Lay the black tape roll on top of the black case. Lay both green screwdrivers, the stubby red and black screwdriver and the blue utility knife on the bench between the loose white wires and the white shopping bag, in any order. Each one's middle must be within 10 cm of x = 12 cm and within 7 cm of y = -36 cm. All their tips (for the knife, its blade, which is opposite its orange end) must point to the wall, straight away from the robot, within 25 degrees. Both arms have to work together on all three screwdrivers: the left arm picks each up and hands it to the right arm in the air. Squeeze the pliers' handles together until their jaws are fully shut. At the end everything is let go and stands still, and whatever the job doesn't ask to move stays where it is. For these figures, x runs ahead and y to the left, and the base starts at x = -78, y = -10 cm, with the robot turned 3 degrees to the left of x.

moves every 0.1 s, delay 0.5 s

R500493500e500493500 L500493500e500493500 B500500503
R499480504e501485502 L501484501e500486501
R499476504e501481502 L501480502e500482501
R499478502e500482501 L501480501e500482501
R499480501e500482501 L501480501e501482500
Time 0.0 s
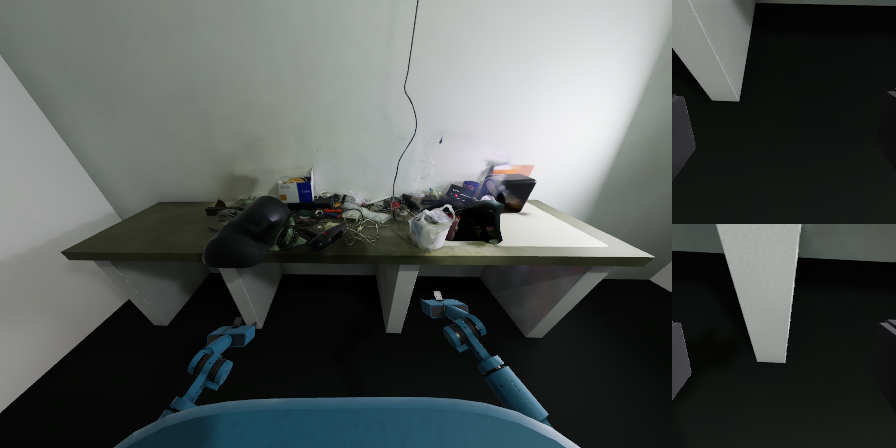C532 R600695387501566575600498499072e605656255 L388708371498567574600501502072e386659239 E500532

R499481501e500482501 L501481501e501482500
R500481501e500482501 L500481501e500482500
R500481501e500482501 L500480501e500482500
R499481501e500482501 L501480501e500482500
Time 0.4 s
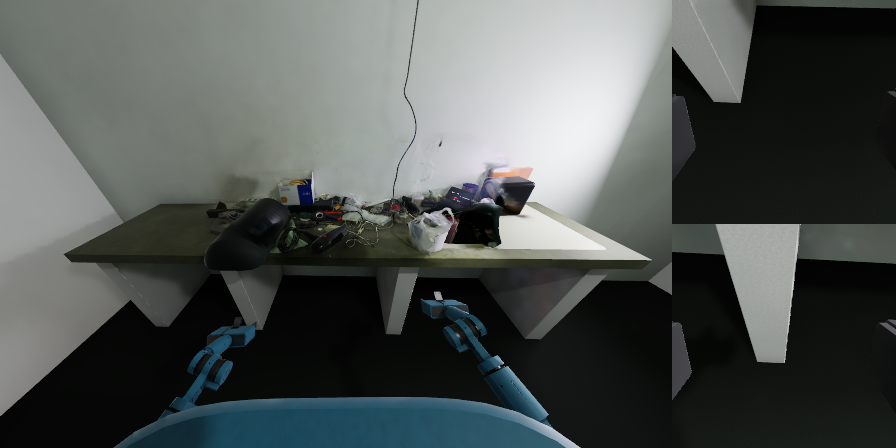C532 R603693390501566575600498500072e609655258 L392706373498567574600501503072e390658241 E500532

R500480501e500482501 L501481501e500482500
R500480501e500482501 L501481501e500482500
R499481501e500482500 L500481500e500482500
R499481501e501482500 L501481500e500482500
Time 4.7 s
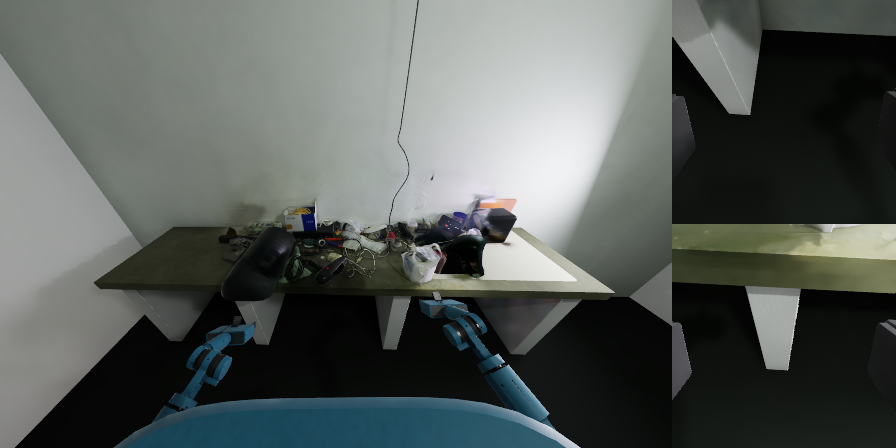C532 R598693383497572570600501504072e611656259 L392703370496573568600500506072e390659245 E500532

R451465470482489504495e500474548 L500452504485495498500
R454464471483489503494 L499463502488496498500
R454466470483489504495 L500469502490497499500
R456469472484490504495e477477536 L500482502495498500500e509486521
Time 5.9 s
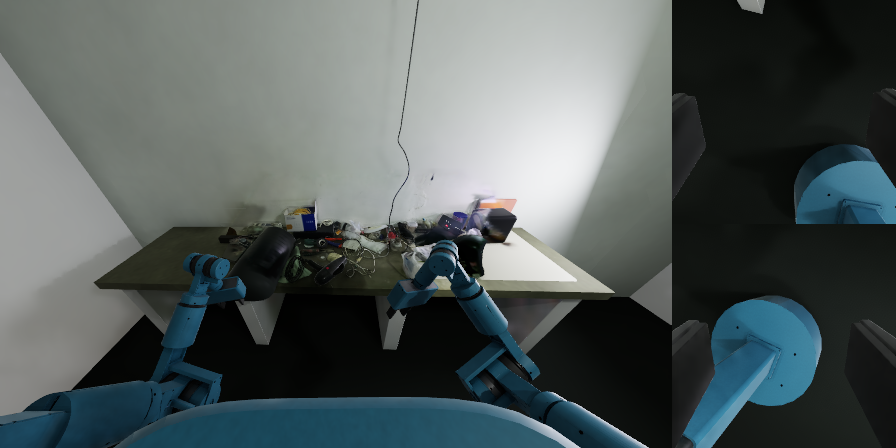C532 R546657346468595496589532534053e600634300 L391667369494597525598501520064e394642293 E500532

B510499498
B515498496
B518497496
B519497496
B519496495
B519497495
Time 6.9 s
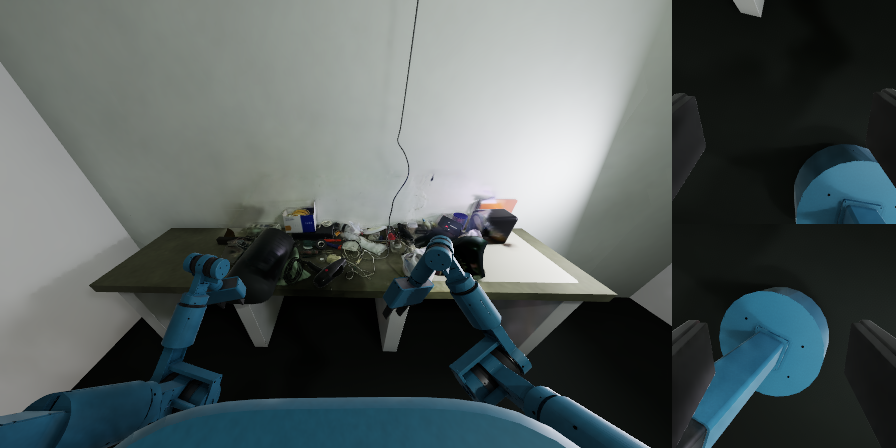C532 R543652349467594495588532536053e596630304 L390664370494597525598501521064e394639294 E500532

B519496495
B519497495
B519496495
B519497495
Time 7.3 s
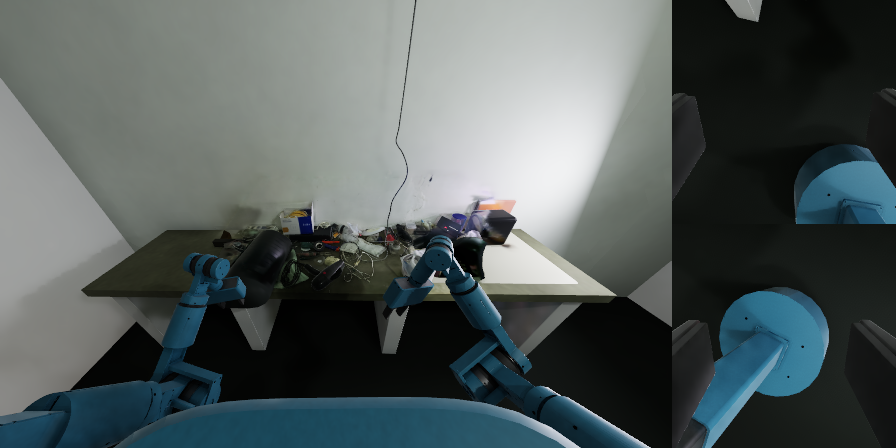C532 R542657347467594495588532535053e596635302 L390669369494597525598501520064e393644293 E500532

B519496495
B519497495
B519496495
B518497495
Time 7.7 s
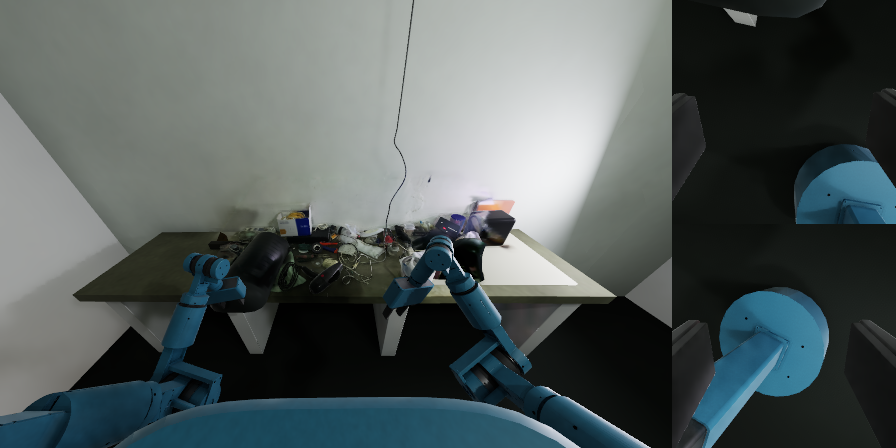C532 R542654348467594495588532535053e595632303 L389666370494597525598501520064e392641294 E500532

B518496495
B518497495
B519496495
B519497495
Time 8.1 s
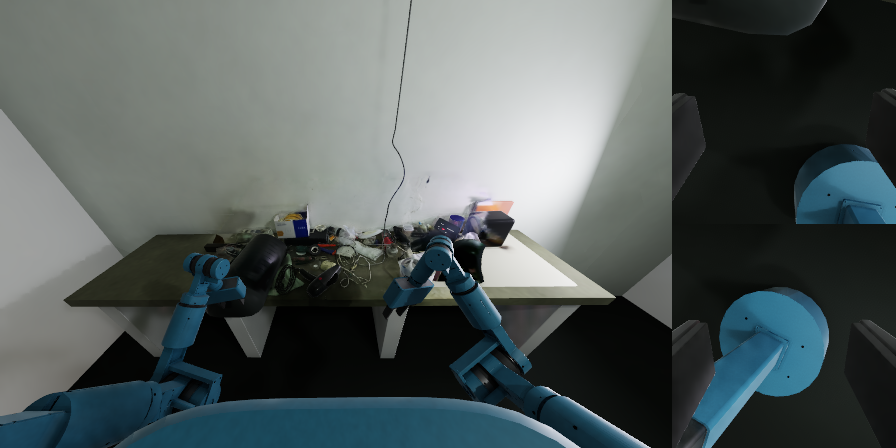C532 R541654344467594496588532534053e594632299 L388666367494597525598501520064e391641291 E500532

B519496495
B519497495
B519496495
B519497495
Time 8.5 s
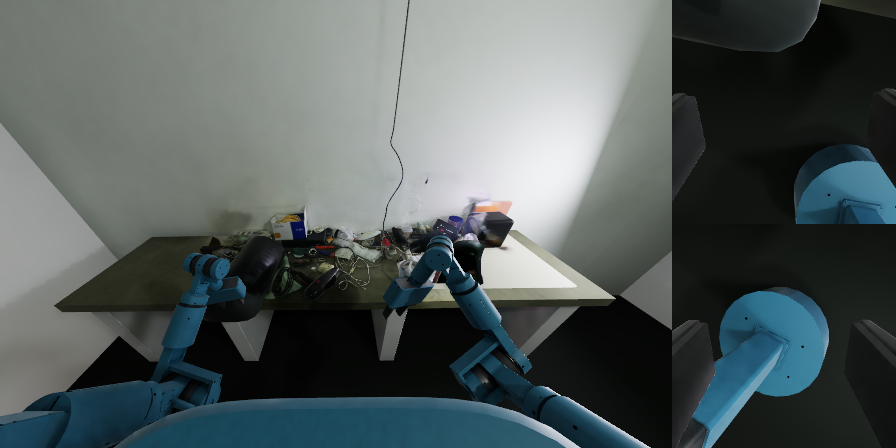C532 R544655348467594495588532535053e597633303 L391667370494597525598501520064e395642294 E500532

B519496496
B519497496
B518496495
B518497495
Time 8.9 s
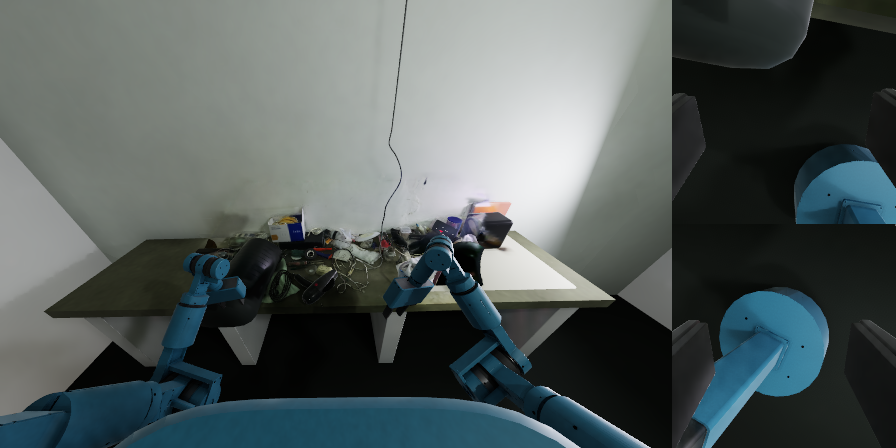C532 R543656345467594496588532534053e596633300 L390667369494597525598501519064e393642293 E500532

B518496495
B519497495
B519497495
B519497495
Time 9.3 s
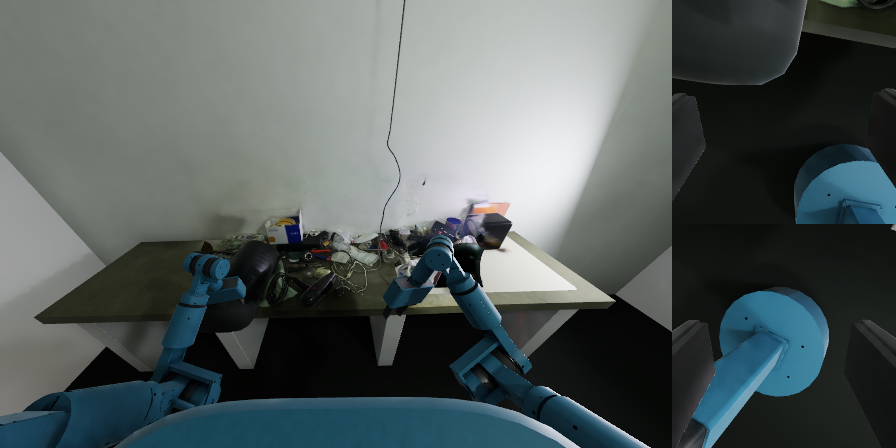C532 R542655350467594495588532536053e596633306 L389667372494597525598501521064e393642296 E500532

B519496495
B519496495
B519496495
B519497495
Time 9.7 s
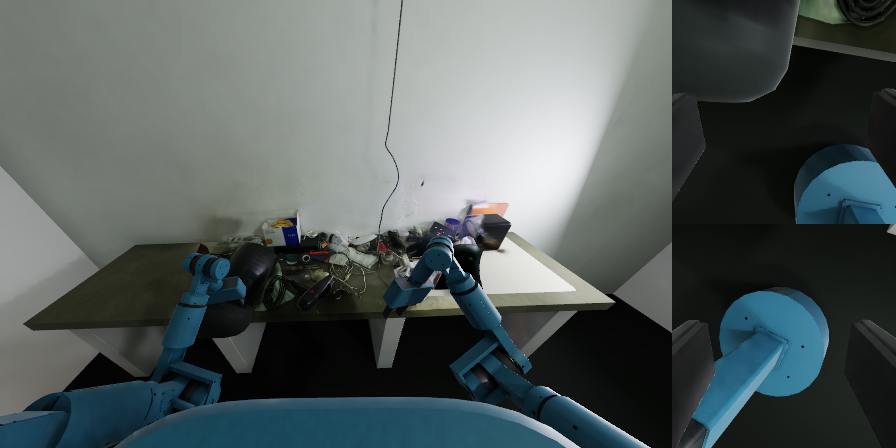C532 R543657349467594495588532535053e597634304 L391669372494597525598501520064e394644296 E500532

B519497495
B519497495
B519497496
B519496496
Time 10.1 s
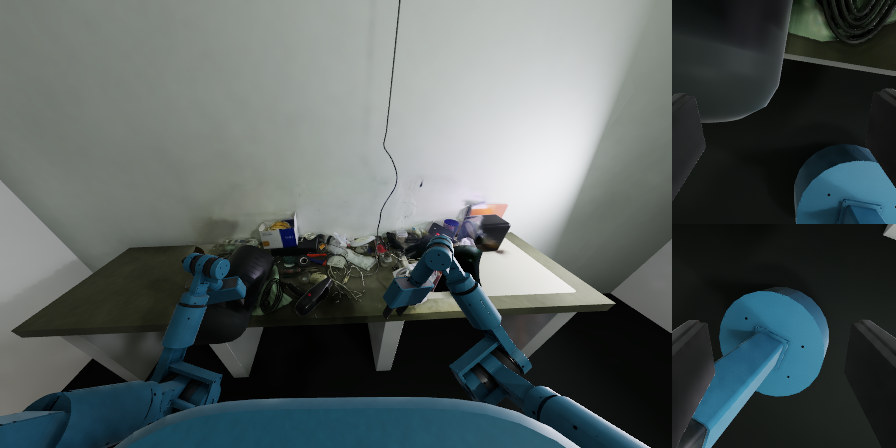C532 R545656347467594495588532535053e598634303 L392668369494597525598501521064e396643293 E500532

B518496495
B518496495
B518497495
B519497495
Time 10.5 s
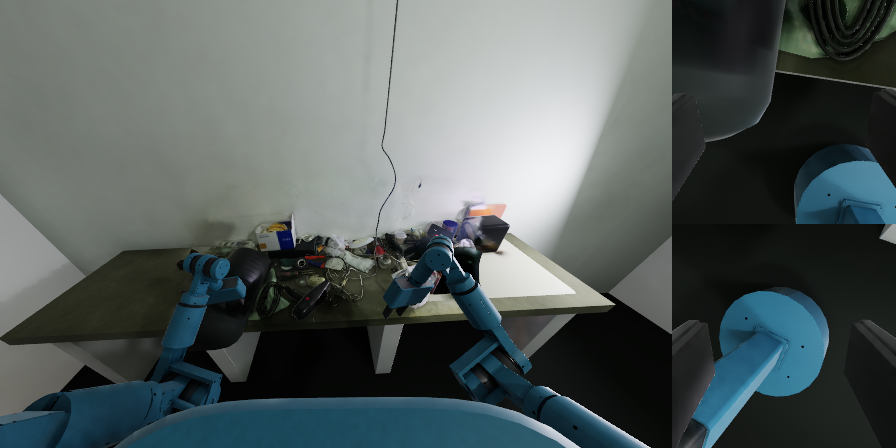C532 R549658347467594495588532536053e602636303 L396670368494597525598501521064e400645292 E500532

B519497495
B519496495
B519496495
B519496495
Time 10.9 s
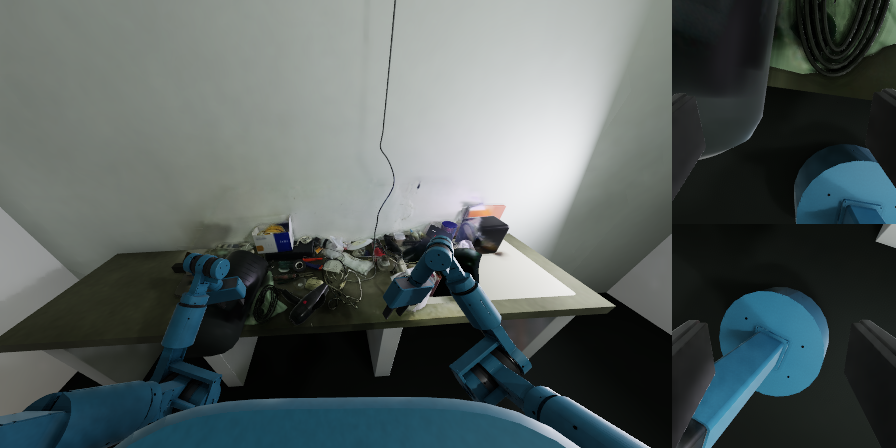C532 R549659348467594495588532535053e603636303 L396670370494597525598501520064e400645294 E500532

B519497495
B519497495
B519497495
B519497495
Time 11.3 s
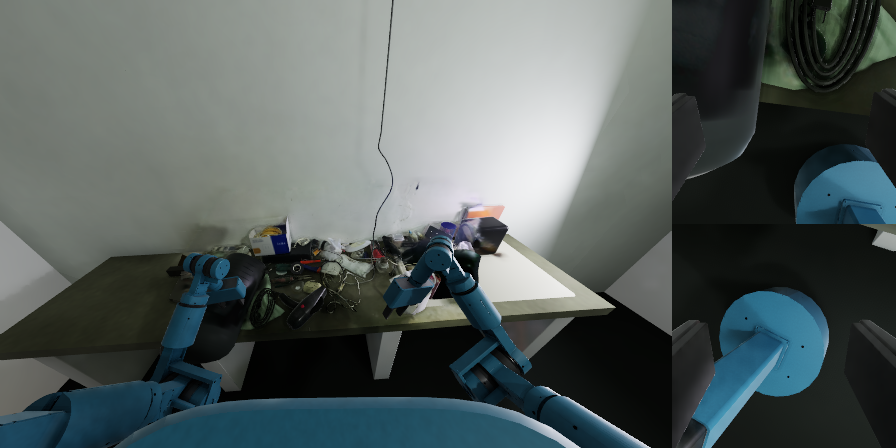C531 R546654347467594496588532534053e599632301 L393666371494597525598501519064e396641295 E500532

B519496495
B519496495
B519496495
B519497496
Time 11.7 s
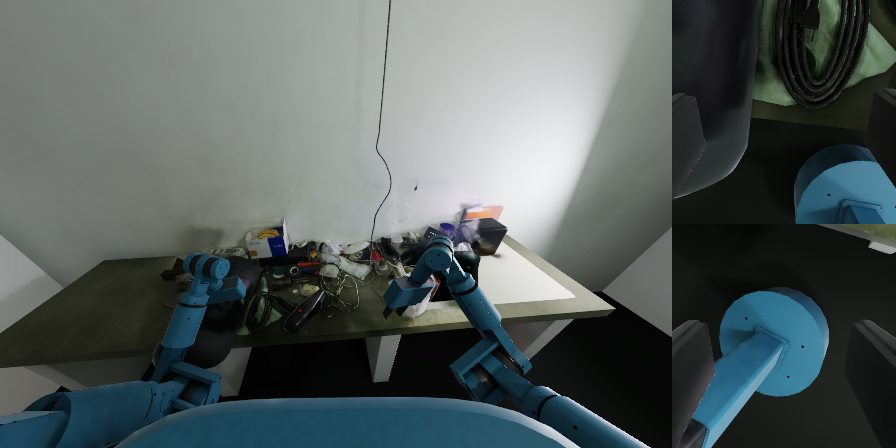C533 R544659349467594495588532535053e598636305 L391670371494597525598501521064e395645295 E500532

B518497495
B518497495
B518497495
B519496495
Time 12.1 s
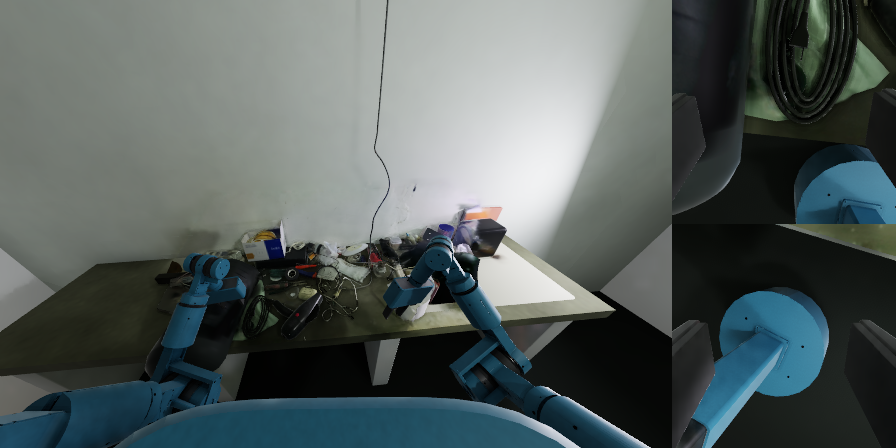C532 R542656347467594495588532535053e595633302 L389667370494597525598501520064e392643294 E500532

B519496495
B519496495
B519497495
B519497495
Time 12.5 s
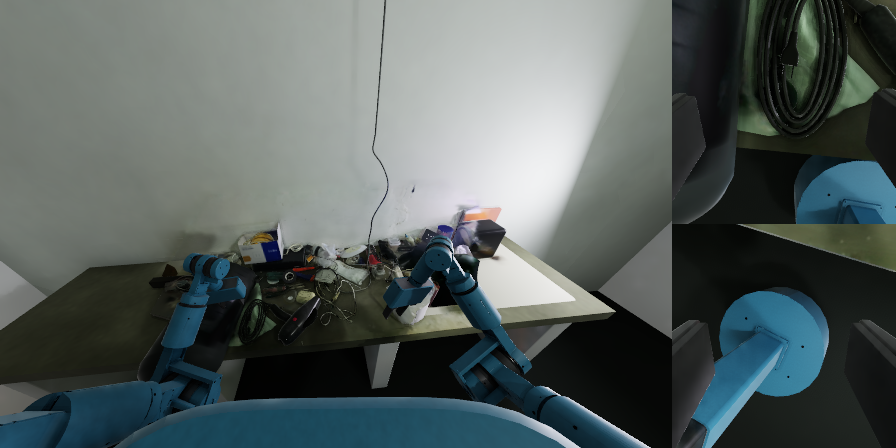C532 R547655350468594495587532536053e602632307 L394666370494597525598501522064e399641294 E500532

B519497495
B519497496
B519497496
B519497495
